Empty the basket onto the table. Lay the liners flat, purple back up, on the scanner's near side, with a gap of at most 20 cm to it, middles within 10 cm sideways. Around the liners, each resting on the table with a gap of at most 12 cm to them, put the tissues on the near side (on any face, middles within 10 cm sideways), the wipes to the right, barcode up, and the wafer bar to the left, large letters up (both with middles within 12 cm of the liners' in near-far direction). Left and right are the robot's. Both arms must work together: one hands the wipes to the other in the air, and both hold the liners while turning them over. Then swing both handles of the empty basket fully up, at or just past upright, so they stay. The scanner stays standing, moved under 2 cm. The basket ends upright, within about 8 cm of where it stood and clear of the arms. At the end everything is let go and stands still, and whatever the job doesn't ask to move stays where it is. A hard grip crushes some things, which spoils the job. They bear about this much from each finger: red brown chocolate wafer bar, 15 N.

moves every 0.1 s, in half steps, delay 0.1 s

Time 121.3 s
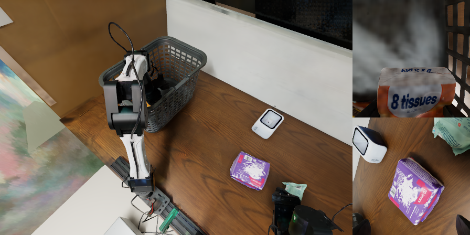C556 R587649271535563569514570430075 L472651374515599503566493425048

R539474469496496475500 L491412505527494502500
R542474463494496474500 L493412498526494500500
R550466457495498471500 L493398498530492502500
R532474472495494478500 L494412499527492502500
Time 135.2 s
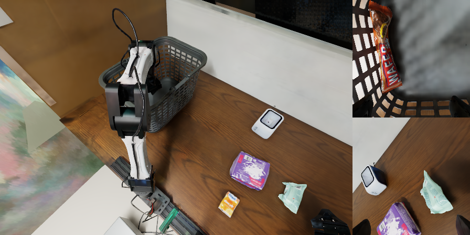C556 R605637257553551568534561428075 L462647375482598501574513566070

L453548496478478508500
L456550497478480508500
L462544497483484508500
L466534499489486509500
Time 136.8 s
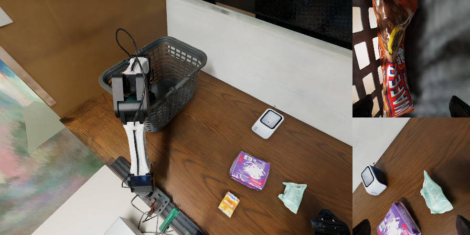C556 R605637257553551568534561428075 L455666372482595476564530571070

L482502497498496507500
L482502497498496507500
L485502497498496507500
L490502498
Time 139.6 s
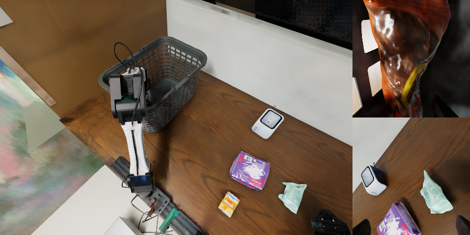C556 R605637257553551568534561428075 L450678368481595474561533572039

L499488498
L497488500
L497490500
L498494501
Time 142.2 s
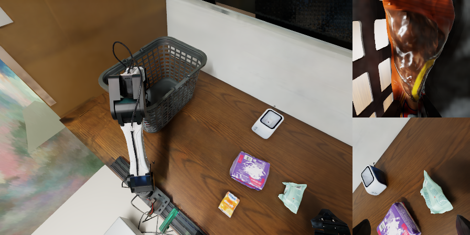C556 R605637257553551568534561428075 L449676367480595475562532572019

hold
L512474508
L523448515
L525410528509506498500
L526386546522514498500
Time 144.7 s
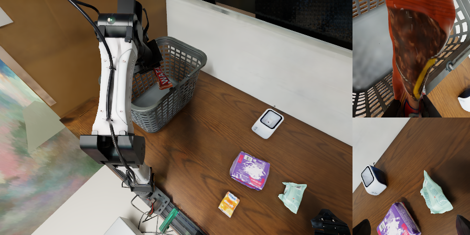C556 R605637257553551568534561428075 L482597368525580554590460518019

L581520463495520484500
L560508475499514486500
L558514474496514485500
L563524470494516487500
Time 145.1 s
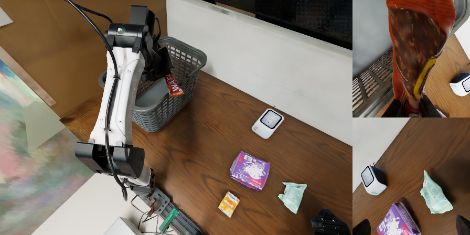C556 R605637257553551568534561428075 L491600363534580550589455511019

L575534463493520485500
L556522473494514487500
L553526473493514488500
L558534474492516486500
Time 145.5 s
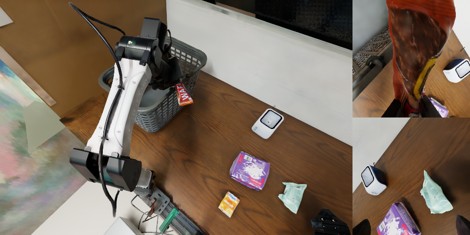C556 R605637257553551568534561428075 L501604357543578545587450504019

L571546467489520486500
L552534476490514488500
L551536474490512488500
L556542473490514488500
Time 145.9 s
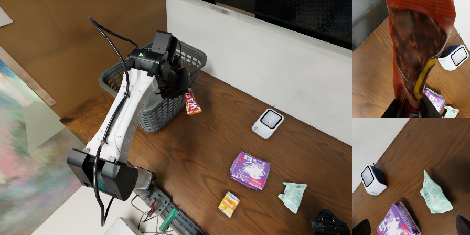C556 R605637257553551568534561428075 L510611352550577539584446498019

L565552466487518487500
L548538477488514489500
L547542478488514489500
L552548479489514486500
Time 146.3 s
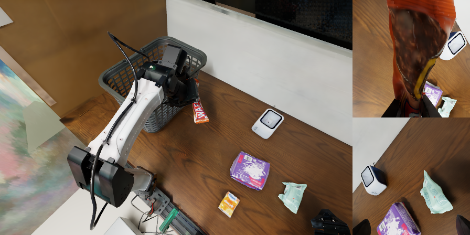C556 R605637257553551568534561428075 L517619348557576531581442494019

L560560470486518486500
L545546477487514490500
L544546478486514488500
L547552482486514486500
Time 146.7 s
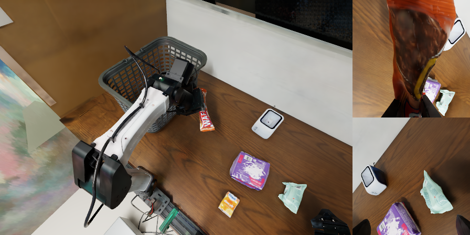C556 R605637257553551568534561428075 L525627345563574524577437490019

L554570475482516484500
L542554479483512488500
L539560479481514489500
L545566482482514487500
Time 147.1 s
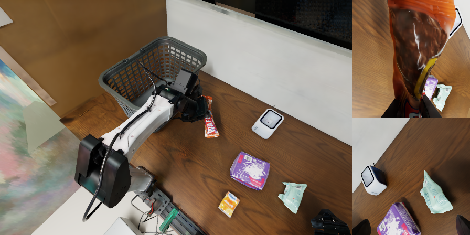C556 R605637257553551568534561428075 L531636343569570518572432488019

L548584477479518486500
L537568476477514490500
L530566473478514489500
L534568475480514485500
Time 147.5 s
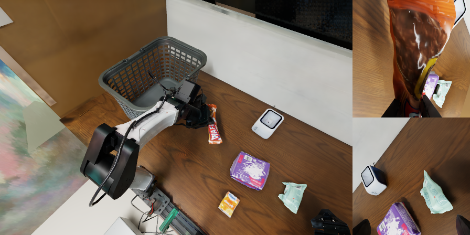C556 R605637257553551568534561428075 L536646341575566510567426488019

L535586470476516483500
L525570470477514490500
L519568467476514489500
L521568468482516484500
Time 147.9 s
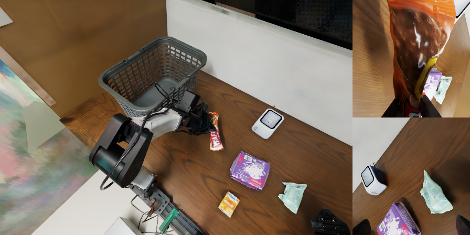C556 R605637257553551568534561428075 L539656339579561503561422489019

L518588462476516483500
L511572463477514490500
L507564467478512492500
L507558474484510490500
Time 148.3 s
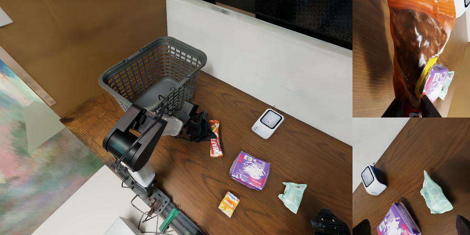C556 R605637257553551568534561428075 L542668335584555496554416490019

L503566472484510493500
L499564470482508494500
L500548477485508494500
L501542482486506496500
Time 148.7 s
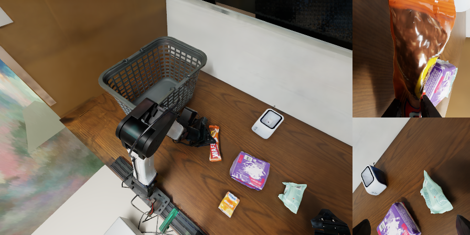C556 R605637257553551568534561428075 L542677333586551492550414491019

L502536486489506499500
L502532486490504500500
L501530489492504499500
L500530490492504499500
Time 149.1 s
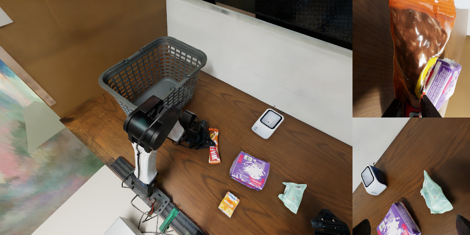C556 R605637257553551568534561428075 L542680333586550491549414491019

L498532488490504500500
L498530488492504499500
L500522490492504499500
L500518487492504499500
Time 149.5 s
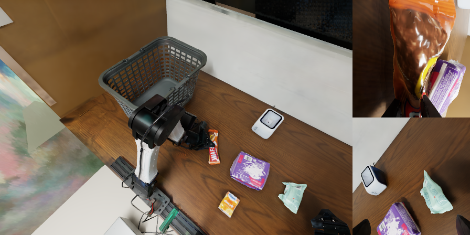C556 R605637257553551568534561428075 L542683333586550490550414492019

L500514487492504499500
L500514487492504499500
L498514488492504499500
L498514488492504499500
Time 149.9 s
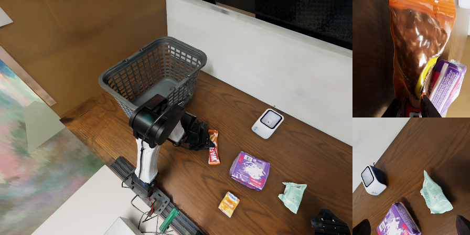C556 R605637257553551568534561428075 L542683332586550490550413492019

L501510492494502499500
L502504496
hold
hold
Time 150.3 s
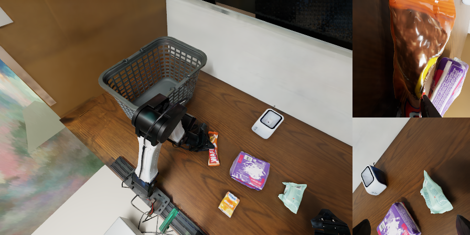C556 R605637257553551568534561428075 L542685331586550488549413494019

hold
hold
hold
L500500500500500500514
L500500500500500500514
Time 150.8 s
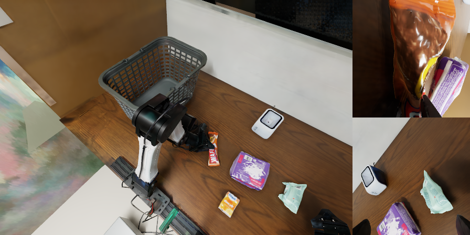C556 R605637257553551568534561428075 L542685331586549487549413494024

L500500500500500500507
L497506503
L497506503
L497506503
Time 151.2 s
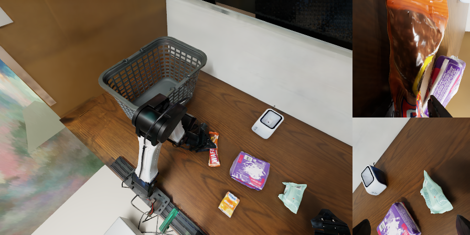C556 R605637257553551568534561428075 L543684331587548487547412493031

L474502506
L451498509
L461460518510500510500
L483426529526502513500
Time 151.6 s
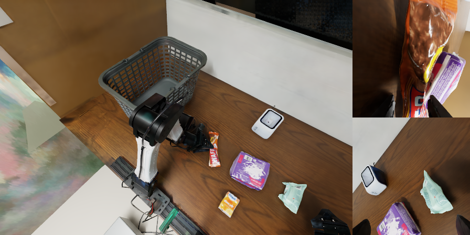C556 R605637257553551568534561428075 L537684329585551483552414502031

L527398556548506515500
L559382583562508514500
L559378596564508516500
L544380600559506519500
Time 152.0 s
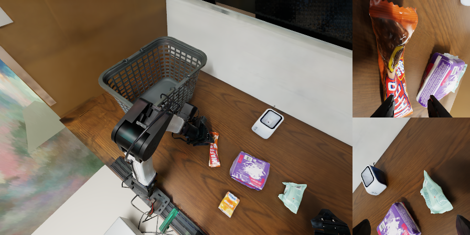C556 R605637257553551568534561428075 L541671336576564489562423487031

L519376607558506518500
L507368607559510516500
L493362603558514518500
L484360605558516518500
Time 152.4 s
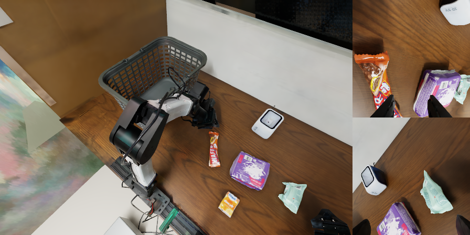C556 R605637257553551568534561428075 L542655348566575498572437472031

L479364609556514519500
L479374604553514522500
L480382603552514523500
L481382605554514523500
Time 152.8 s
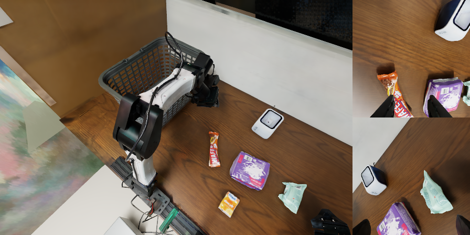C556 R605637257553551568534561428075 L539635362556582511576453455031

L478384610554512523500
L472390612553510524500
L465410607547510521500
L462428597542510520500
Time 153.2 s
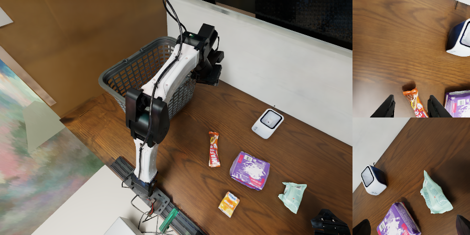C556 R605637257553551568534561428075 L536619378547584526578474444031

L463444581535508518500
L473454562528508513500
L473470553524508511500
L473478547522506508500
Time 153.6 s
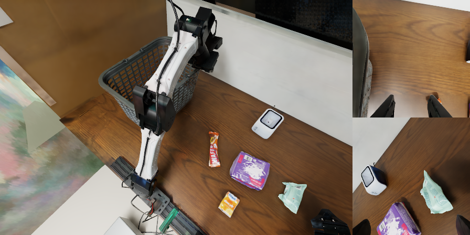C556 R605637257553551568534561428075 L531614388541584534578487439031

L473486543519506508500
L476486537518504506500
L481484533517504505500
L487480531517504505500
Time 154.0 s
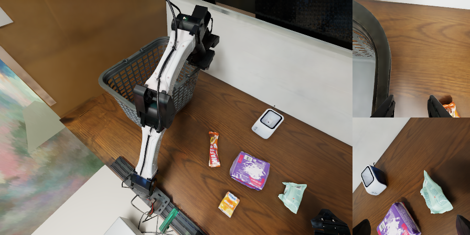C556 R605637257553551568534561428075 L528615392538585537578492437031

L488480533517504502500
L487482531515504503500
L484482531515502503500
L488482527514502502500
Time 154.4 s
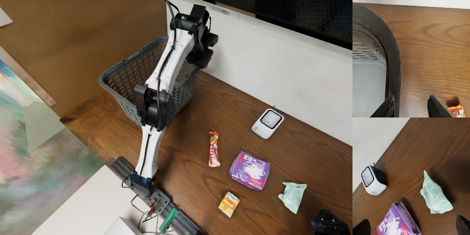C556 R605637257553551568534561428075 L526615394537584539577496436031

L492480522513502500500
L495478519512502498500
L497478518512502498500
L495478517512500498500
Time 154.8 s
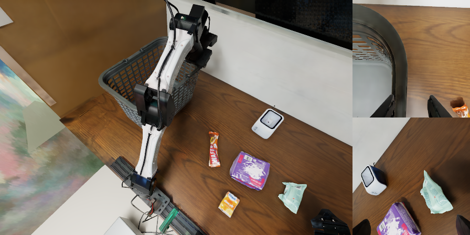C556 R605637257553551568534561428075 L526615395536584539577497436031

L494478515512500498500
L497482512509500498500
L498484507506500498500
L500490503
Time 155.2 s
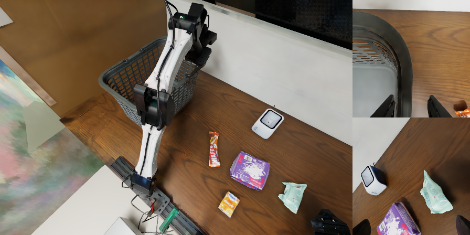C556 R605637257553551568534561428075 L525613397537583543577499436031

hold
hold
L500502497
L500502497
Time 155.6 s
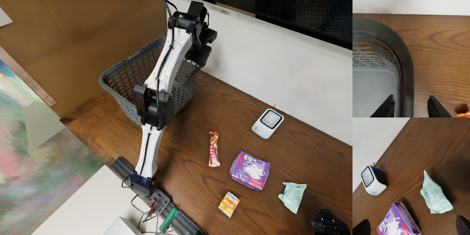C556 R605637257553551568534561428075 L525612398537582544577500436031

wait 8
L503512503
L505518506
L506520508
L504506505
L504502502
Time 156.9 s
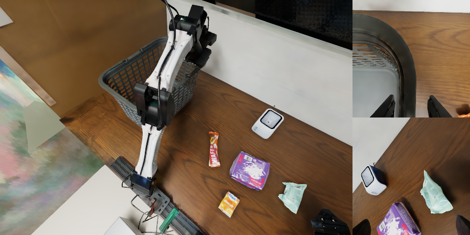C556 R605637257553551568534561428075 L526617399536583542577499436031

L504500505
L507502505
L507502505
L505500503
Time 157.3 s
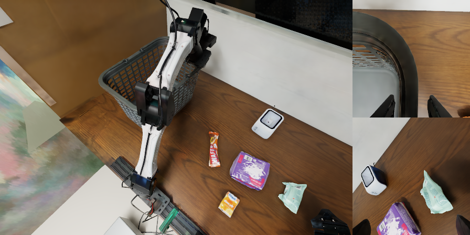C556 R605637257553551568534561428075 L526619400536583542577499436031

L503496500
L503492497
L503488497
L503486497
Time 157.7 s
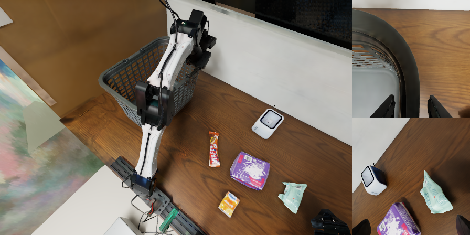C556 R605637257553551568534561428075 L526620400536583542577499436031

L503486497
L503486497
L502484496
L502486496
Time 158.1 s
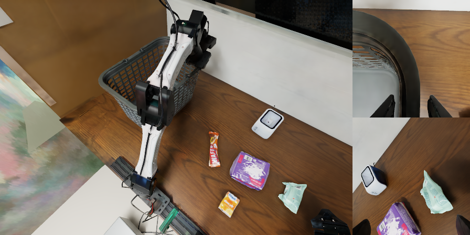C556 R605637257553551568534561428075 L526620401536583542577499436031

L503488497
L502496499
hold
hold
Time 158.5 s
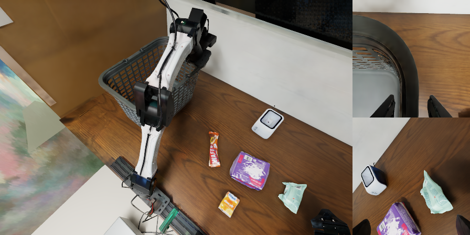C556 R605637257553551568534561428075 L526618400537582544577500436031

hold
L501502502500500500484
L501502502500500500484
L500502500500500500492
hold
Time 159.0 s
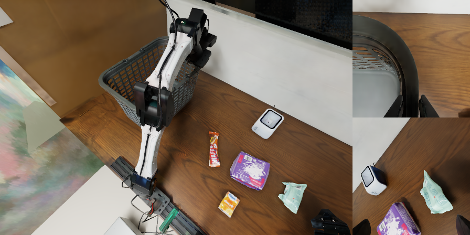C556 R605637257553551568534561428075 L526618400537582544577500436016

hold
hold
L500504500
L500506500
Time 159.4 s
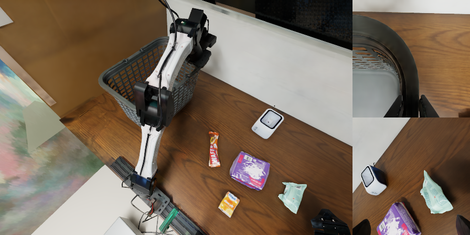C556 R605637257553551568534561428075 L526619401537582544577500436016

L499508498
L499510496
L499510496
L499508496
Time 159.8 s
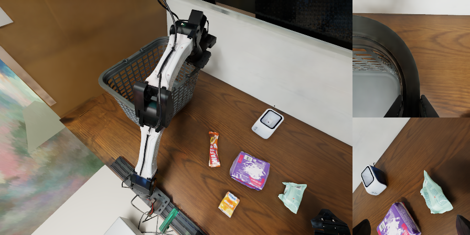C556 R605637257553551568534561428075 L526619401537581545577500436016

L497508497
L497508497
L497508497
L499508496
L500508497
L499508498
L499508498
L499508498
L499508498
L499508498
L499508498
L499506498
L499506498
L500506500
L500504500
L500506500
L500504500
L500506500
L500506500
L500504500
L500504500498500501493
L501502502500500500493
hold
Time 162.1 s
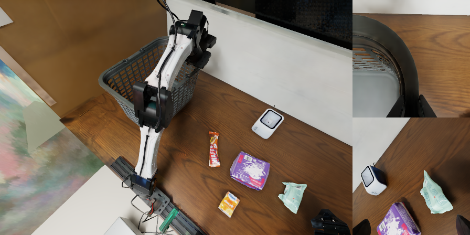C556 R605637257553551568534561428075 L526619400538581545577500436013

hold
L498492501503500497500
L498482501506500495504
L500470500516500487500
L500458497523500481500
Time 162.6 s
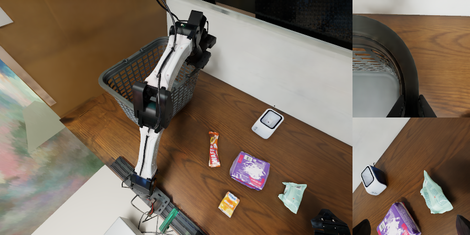C556 R605637257553551568534561428075 L526619400539580546577500436013

L499450496531502475500
L498442494536502471500
L497436490537502470500
L496428488539502469500
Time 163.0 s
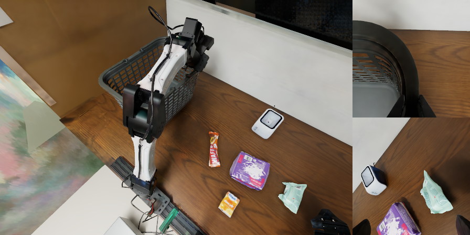C556 R605637257553551568534561428075 L526619400546569556577500436013

L492422486541502467500
L490420485542502466500
L488424482539502466500
L485428481538500467500
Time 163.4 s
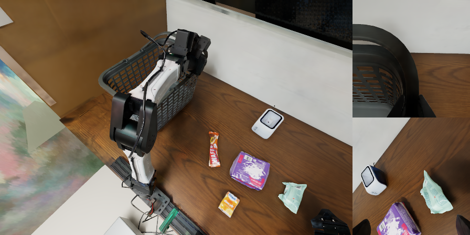C556 R605637257553551568534561428075 L526614399557546568577501436012

L482432481538500467500
L479436481538500467500
L479442481533500471500
L479448483530498473500
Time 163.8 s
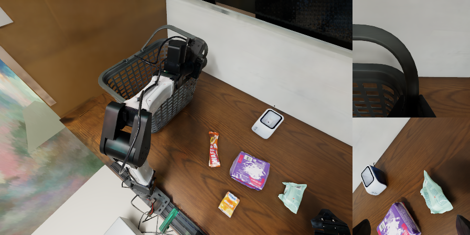C556 R605637257553551568534561428075 L525609396563523574576501435012

L480454488525498477500
L477460488524496478500
L476466486525496477500
L477470488522496480500
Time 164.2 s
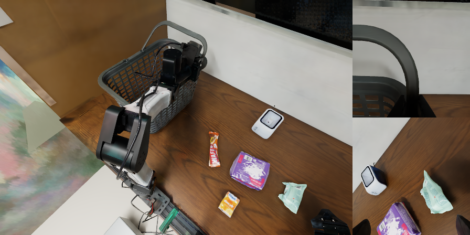C556 R605637257553551568534561428075 L523606394565504576576501435012

L482476494513498487500
L484482500507496492500
L486482501503496495500
L484482503503496495500
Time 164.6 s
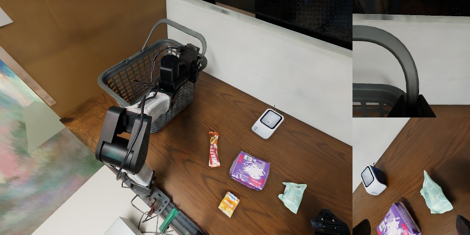C556 R605637257553551568534561428075 L523605393565498576576501435012

L486482501503496495500
L486484501503496495500
L487484503503496495500
L488484504
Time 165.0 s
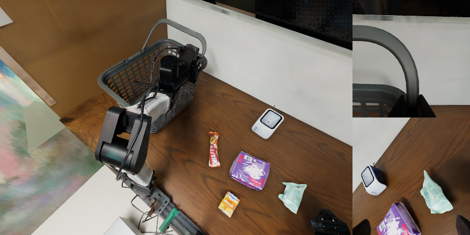C556 R605637257553551568534561428075 L523605393566498576576501434012

L488484504
L491486505
L491488505
L493488503
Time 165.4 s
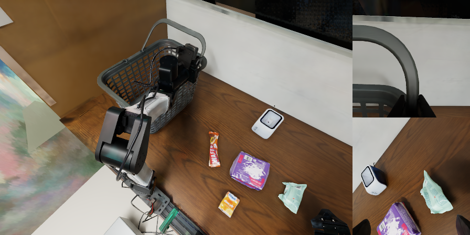C556 R605637257553551568534561428075 L522605393565497576576500434012

L493490503
L495490504
L497490503
L497492503
L497492503
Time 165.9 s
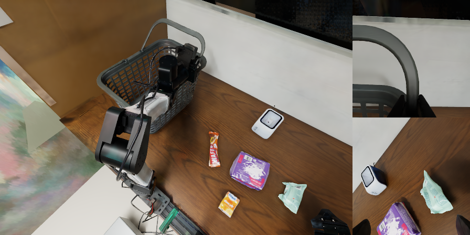C556 R605637257553551568534561428075 L521604393565497576576500435012

L498492501
L500492500
L502492499
L502492499
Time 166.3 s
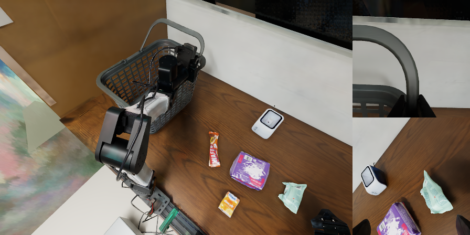C556 R605637257553551568534561428075 L521604393564496577577500436012

L503494497
L503494497
L503494497
L502494499
L504496499489502512524
L503500500476502522524
L506492501474504528514
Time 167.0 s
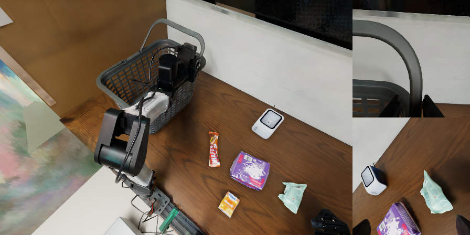C556 R605637257553551568534561428075 L519606394561508579579495439035

L514490499479510532500
L519494498479514535500
L521498501479516535500
L525506503476518534500
